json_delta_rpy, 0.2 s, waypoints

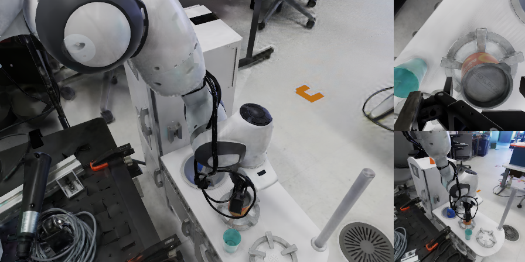R 601 4 84, -1 0 -100, 67 74 0, 86. Camera 300 -343 868, 29 60 -74, 90 -43 0

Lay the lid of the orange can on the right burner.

{"arm": {"position": {"x": 3.2, "y": -1.2, "z": -2.7}, "rotation": {"roll": 0.1, "pitch": -0.3, "yaw": 0.2}, "grip": 0.51}}
